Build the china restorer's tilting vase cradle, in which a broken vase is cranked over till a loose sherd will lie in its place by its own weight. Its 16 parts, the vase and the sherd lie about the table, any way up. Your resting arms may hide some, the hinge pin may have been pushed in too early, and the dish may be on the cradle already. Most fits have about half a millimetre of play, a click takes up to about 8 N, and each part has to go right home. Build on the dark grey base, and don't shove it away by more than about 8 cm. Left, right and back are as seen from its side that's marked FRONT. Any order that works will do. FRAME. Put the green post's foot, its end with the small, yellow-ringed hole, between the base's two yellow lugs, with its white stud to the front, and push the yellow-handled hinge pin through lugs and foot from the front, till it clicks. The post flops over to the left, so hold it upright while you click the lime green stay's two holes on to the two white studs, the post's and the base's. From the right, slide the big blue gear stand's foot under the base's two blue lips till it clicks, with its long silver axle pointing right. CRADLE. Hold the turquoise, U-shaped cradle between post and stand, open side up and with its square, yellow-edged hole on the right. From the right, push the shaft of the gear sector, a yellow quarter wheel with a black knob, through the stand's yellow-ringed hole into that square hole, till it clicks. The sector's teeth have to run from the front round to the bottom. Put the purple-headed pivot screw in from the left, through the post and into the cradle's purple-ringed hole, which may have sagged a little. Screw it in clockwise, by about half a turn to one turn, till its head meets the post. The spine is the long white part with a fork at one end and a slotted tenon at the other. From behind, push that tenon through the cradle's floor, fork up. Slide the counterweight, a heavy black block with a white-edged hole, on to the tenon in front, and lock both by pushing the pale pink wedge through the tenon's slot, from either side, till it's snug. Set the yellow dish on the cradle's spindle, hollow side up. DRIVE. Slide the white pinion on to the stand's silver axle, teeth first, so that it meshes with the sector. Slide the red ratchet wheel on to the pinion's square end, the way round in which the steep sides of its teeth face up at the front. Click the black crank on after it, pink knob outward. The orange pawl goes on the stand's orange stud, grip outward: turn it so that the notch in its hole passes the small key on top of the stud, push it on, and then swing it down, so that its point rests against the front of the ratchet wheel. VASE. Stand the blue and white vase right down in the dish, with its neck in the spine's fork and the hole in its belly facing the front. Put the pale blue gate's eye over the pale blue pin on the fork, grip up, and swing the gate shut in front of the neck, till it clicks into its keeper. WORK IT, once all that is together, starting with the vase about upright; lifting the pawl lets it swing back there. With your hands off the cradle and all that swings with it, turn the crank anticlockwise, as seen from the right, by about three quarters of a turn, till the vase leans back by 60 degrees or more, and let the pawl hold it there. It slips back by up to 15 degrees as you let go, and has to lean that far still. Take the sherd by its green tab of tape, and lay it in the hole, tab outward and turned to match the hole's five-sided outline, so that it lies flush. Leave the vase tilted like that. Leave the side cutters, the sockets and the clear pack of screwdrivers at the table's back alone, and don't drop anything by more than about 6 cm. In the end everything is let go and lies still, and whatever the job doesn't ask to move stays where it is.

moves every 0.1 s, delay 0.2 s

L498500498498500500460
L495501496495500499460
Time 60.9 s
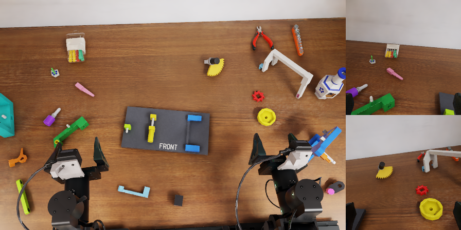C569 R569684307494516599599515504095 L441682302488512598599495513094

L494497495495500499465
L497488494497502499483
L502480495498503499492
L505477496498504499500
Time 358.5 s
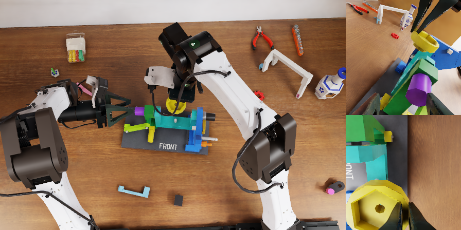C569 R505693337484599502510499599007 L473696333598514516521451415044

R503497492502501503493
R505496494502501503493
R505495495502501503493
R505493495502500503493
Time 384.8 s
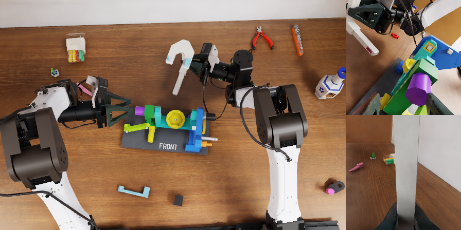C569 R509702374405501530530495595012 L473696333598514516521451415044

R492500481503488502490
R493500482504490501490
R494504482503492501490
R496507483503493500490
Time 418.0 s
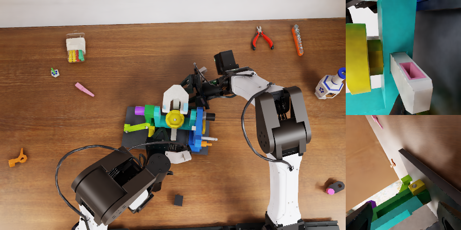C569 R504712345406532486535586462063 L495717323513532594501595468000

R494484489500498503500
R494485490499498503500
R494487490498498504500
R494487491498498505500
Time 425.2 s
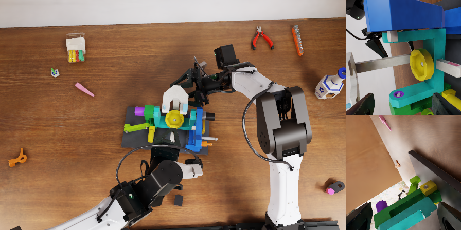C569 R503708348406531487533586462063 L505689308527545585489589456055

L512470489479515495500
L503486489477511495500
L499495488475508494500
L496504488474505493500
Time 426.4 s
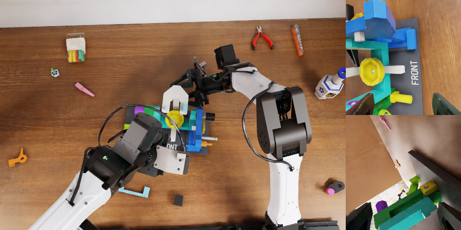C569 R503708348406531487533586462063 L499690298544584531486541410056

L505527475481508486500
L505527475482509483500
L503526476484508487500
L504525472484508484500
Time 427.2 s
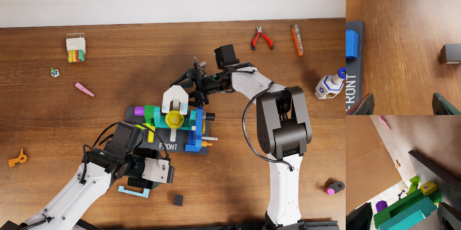C569 R503708348406531487533586462063 L496711286563578498485510402056

L504510470488505480500
L506507473490504482500
L509502478493504484500
L508500480493503487500
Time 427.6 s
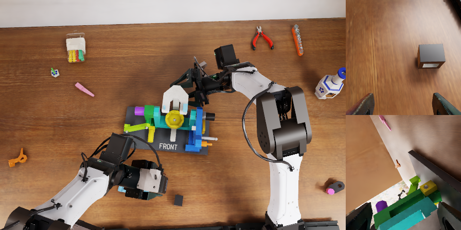C569 R503708348406531487533586462063 L496717278573567490483504401056

L507500482492502489500
L506500484493502490500
L506501485492501491500
L505501485492501492500
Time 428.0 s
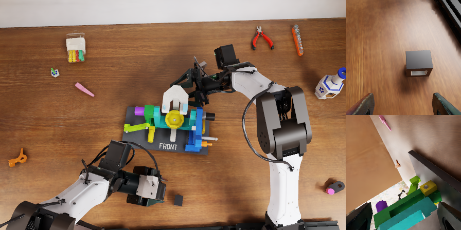C569 R503708348406531487533586462063 L498719274579560489482505402056

L505501485492501492500
L505500485492501493500
L504498487492502494500
L503497490493502495500
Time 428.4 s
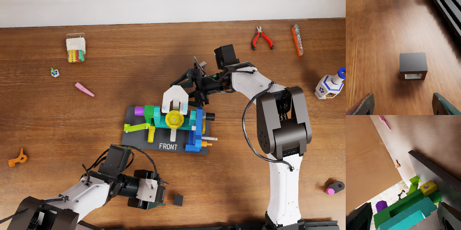C569 R503708348406531487533586462063 L498720272582556488483504402056

L503497492494502495500
L503497492495502496500
L503497493495502496500
L502497494496501496500
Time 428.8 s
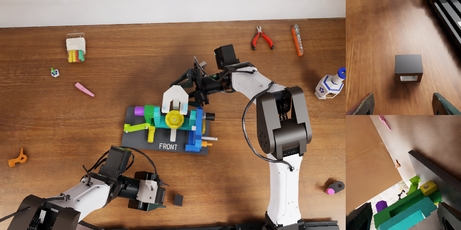C569 R503708348406531487533586462063 L499720271583555487483502402056

L501498496497501497500
L501499497
hold
hold
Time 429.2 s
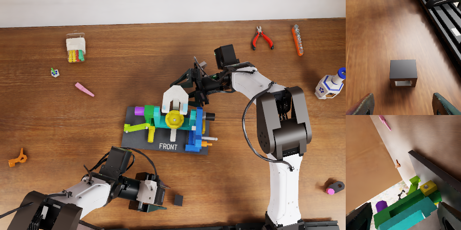C569 R503708348406531487533586462063 L499719270584551484482499402056

hold
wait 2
L505504500501499501500
L510507499502498501500
L511509497499497502500
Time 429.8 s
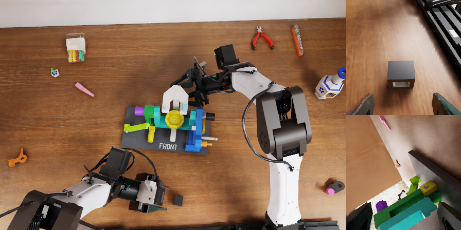C569 R503708348406531487533586462063 L500719269585550484481500402056

L509511496495496504500
L507511498495496505500
L507510500496496505500
L506509501497496504500
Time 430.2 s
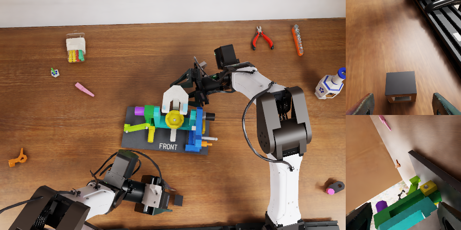C569 R503708348406531487533586462063 L504721268586549485480504402056

L506509502498496504500
L505509501498497504500
L505508502498497504500
L504507502499497503500
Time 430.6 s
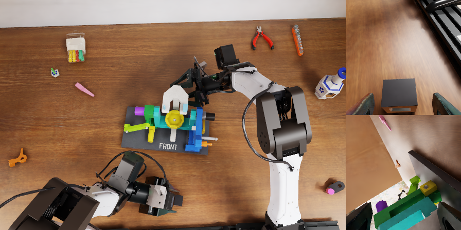C569 R503708348406531487533586462063 L507723268586549485481502402056

L504506503499497503500
L502506503499497503500
L501504504500497503500
L500503504501497503500
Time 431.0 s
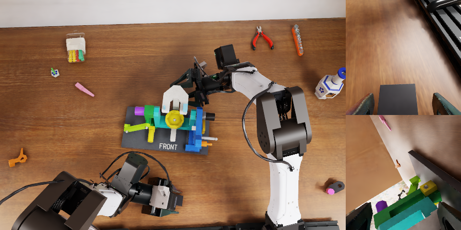C569 R503708348406531487533586462063 L508724267585550484481501402056

L500502504501498502500
L500502504501498502500
L500501505501498502500
L500501504
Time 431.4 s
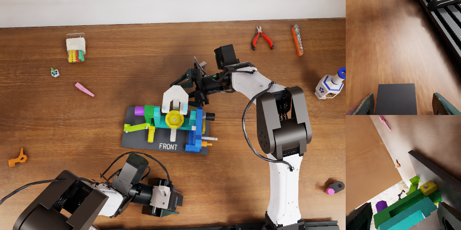C569 R503708348406531487533586462063 L508724267585550484482499402056

L501500504
L501499503
L501499502
L501498502
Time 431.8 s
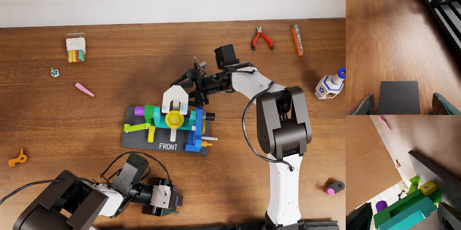C569 R503708348406531487533586462063 L508725268584552486483499401056

L501498502
L501498502
L501498502
L502498502
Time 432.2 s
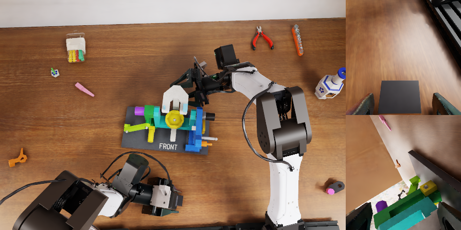C569 R503708348406531487533586462063 L508725268584552486484499401056

L502498502
L501499502
L501499502501500499460
L501499501501500499460
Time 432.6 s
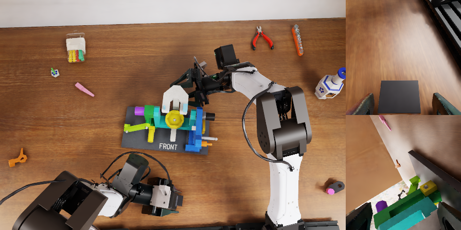C569 R503708348406531487533586462063 L508725268584552486484499401056

L501499501501500499482
L501499500501500499487
L501500500500500499487
L500500499499500500487
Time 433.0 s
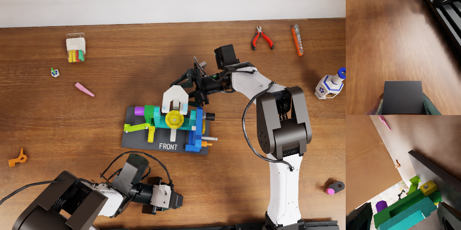C569 R503708348406531487533586462063 L508725268584552486484500401030

L499501497
L499501497
L499501497
L499501497
L499501497
L499501498
L499501498
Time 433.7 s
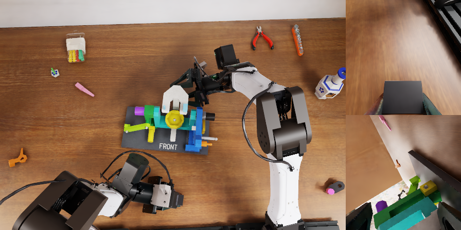C569 R503708348406531487533586462063 L508725269585552487484501401030

hold
hold
L502489504
L504478510
L511457525504499498490
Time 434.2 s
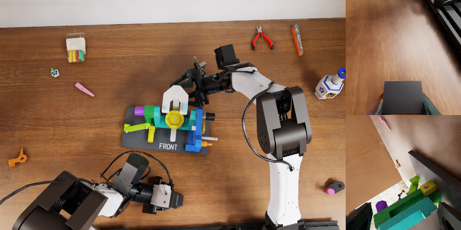C569 R503708348406531487533586462063 L508725268584552486484499401030

L519440540508499495490
L519430545512499496490
L514427544513498497490
L505429545519496501490
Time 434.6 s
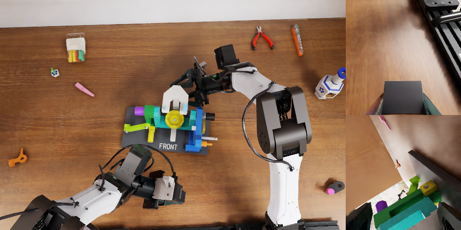C569 R503708348406531487533586462063 L510714271582554482484493402030

L498431548524495505490
L490438549528494509490
L485443549530493511490
L480449545530493513490
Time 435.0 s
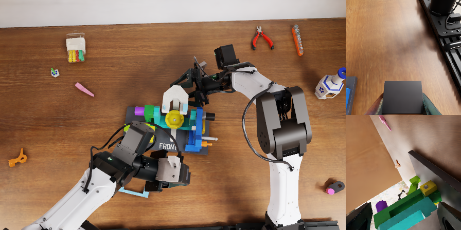C569 R503708348406531487533586462063 L511693282580559490487501401030

L476452543530493515490
L472454540530492516490
L468454538529492517490
L462455532527489518490
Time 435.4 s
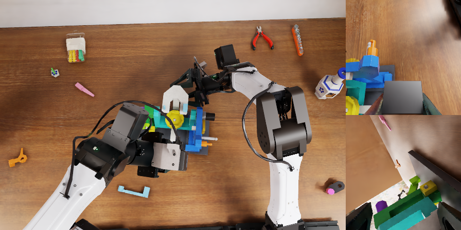C569 R503708348406531487533586462063 L506679292571570508490521403030

L458454529525487519490
L455463520519483518490
L454470515514479516490
L461487506506476510490
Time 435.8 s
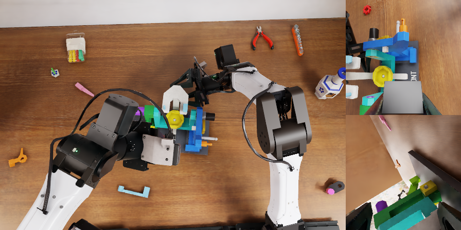C569 R503708348406531487533586462063 L496668297556578527493537407030

L469497502501474504490
L477509498496473499490
L482524493490474497490
L487533493487474495490
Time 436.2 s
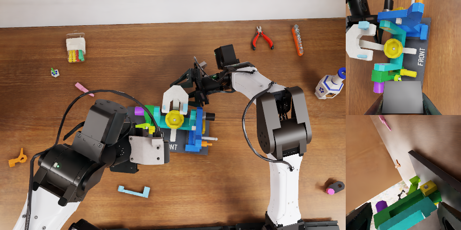C569 R503708348406531487533586462063 L487664297543581539507540409030

L491534495488473494490
L495533500490472494490
L497533502492471494490
L498535507494470495490
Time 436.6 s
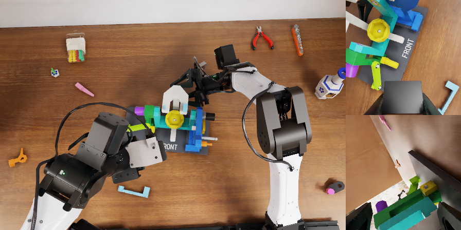C569 R503708348406531487533586462063 L484676293538585536530525408030

L498536509495469497490
L499535514498468498490
L500536518500467499490
L500536521503466499490
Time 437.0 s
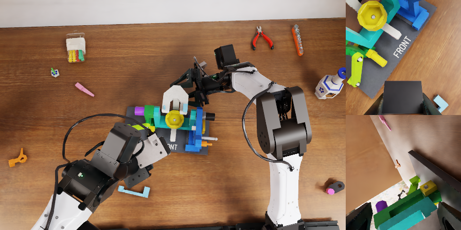C569 R503708348406531487533586462063 L487687294535586538553515417030

L500534522506466499490
L501528522509467498490
L501524522511467498490
L500520520513468496490
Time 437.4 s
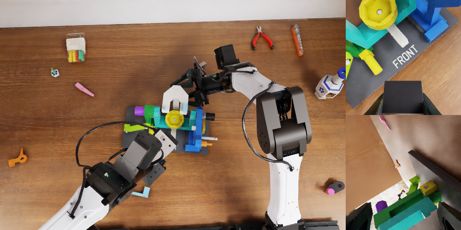C569 R503708348406531487533586462063 L492699299529583547573513433030

L499518518515469495490
L497515515516470494490
L496513512517471493490
L494510510517471491490
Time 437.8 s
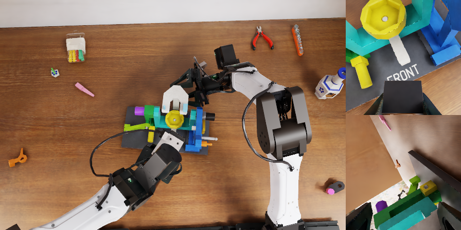C569 R503708348406531487533586462063 L499706303523575562588512453030

L492509508517472489490
L490508509514477492490
L488507509511481496490
L488504509509485498490
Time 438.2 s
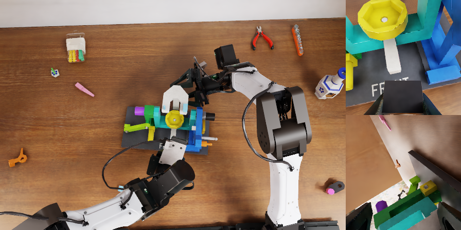C569 R503708348406531487533586462063 L503712304518564575596504473030

L490502509508488499490
L491502508508490500490
L492503507507491500490
L492504506507492501490
